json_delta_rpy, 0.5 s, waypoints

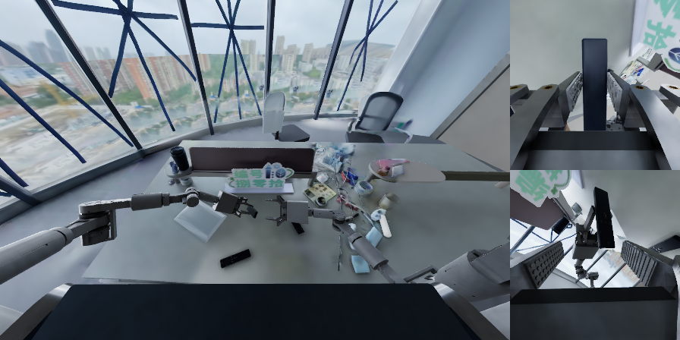R 448 -61 178, 23 95 -23, -72 1 -69, 77. L 492 31 107, 14 -75 -64, 70 -39 61, 35. Base. Camera 58 -2 811, 73 0 -68, 0 -100 0

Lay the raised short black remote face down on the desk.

{"right": {"position": {"x": -26.4, "y": -34.6, "z": -10.9}, "rotation": {"roll": -2.8, "pitch": -13.1, "yaw": -0.6}, "grip": 1.00}, "left": {"position": {"x": 0.6, "y": -8.2, "z": -22.6}, "rotation": {"roll": 24.5, "pitch": -6.8, "yaw": -15.7}, "grip": 0.00}, "base": {"forward": 0.1, "left": 0.1, "turn_left": 0.1}}
